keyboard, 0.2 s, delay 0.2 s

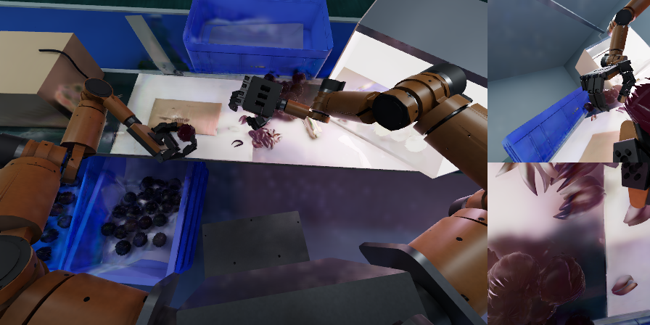R 10 699 517, -15 97 20, 57 25 -79, 59, tips -95 -73 150, -110 -133 154, -85 -150 152, -37 -90 42, -19 -109 35. L -207 649 390, 75 3 66, 65 -14 -74, 44, tips -94 72 151, -111 132 147, -78 140 146, -36 90 43, -18 109 35. Base. Head 20 45. Camera 742, 1 93 38, 100 -1 0

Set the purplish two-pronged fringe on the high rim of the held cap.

R> d3 f1 w1 x1 L> x2
